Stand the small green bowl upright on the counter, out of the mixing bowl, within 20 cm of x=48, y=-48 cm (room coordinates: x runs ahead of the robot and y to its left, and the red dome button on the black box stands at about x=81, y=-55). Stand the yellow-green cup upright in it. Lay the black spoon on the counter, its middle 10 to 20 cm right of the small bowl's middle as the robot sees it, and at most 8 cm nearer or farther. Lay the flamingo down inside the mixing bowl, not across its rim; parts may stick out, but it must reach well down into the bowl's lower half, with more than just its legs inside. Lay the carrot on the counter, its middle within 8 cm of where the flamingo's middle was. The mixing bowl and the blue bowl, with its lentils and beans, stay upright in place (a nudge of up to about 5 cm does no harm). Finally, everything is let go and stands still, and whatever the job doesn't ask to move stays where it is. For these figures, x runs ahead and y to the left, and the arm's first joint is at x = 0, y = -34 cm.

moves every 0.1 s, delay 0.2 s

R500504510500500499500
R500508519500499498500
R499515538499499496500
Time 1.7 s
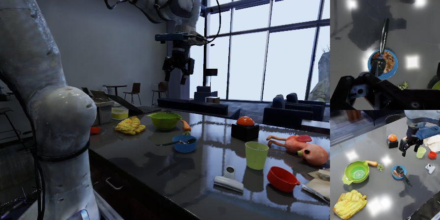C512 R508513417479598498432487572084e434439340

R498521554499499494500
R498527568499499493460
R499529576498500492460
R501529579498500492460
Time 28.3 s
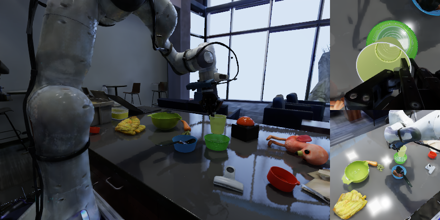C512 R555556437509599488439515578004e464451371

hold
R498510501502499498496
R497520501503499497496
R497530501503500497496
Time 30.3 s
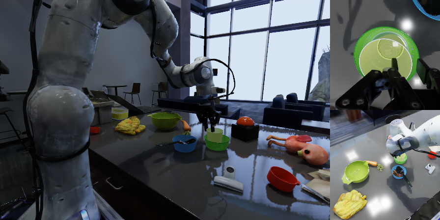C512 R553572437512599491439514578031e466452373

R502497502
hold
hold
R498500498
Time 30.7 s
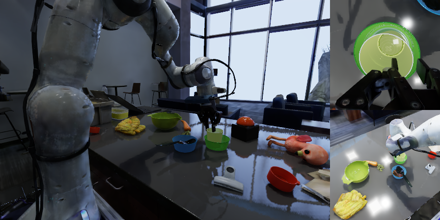C512 R555571438512599492439514578031e467453374

R498500498
R498500498
R498500499
hold
hold
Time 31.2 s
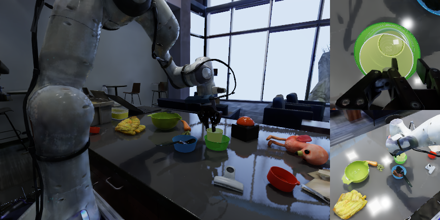C512 R555571438512599491439514578031e467453374

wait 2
R498488500
R495478501
R483461497501500500509
R470448492501500500509
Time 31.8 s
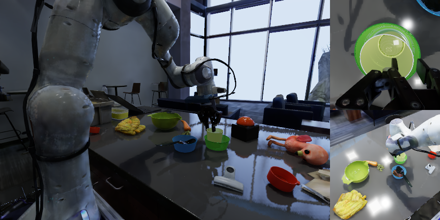C512 R555571438512599491439515578031e466452373

R449449481503501502509
R430457471504501504500
R416475461506502505500
R407489456507502507500
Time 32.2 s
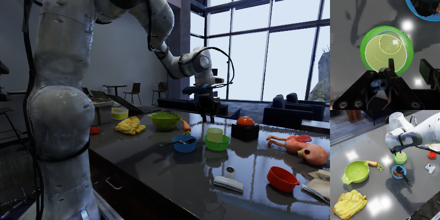C512 R550559437511599490439515578040e460448368

R404498453508503507500
R405502454508503507500
R414508459508502505500
R422513464508502503500
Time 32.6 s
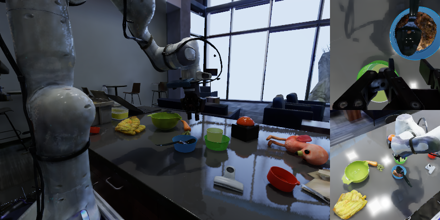C512 R528554425505600492440509579040e446441355

R442519475508502501500
R459523484507501500500
R474518493506501500500
R484511499505501500500
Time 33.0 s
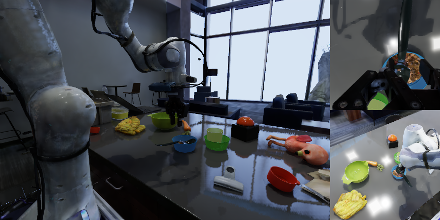C512 R509557415501600495441504580040e433439342

R489505503505501500500
R491501504505501500500
R491501504505501500500
R491501504504501500500
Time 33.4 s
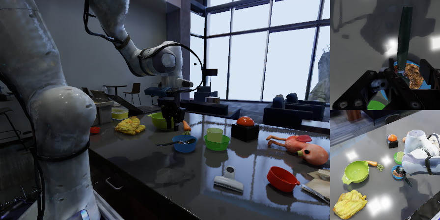C512 R506561413501600496440504580040e432439340

R492501502504501500500
R493500500
R496499499
R498498499
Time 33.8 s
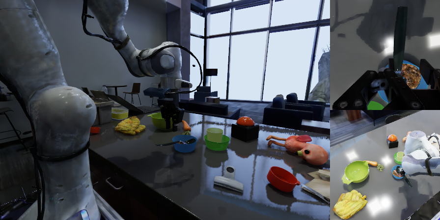C512 R505561414500600499442501581040e431439340

hold
hold
hold
hold
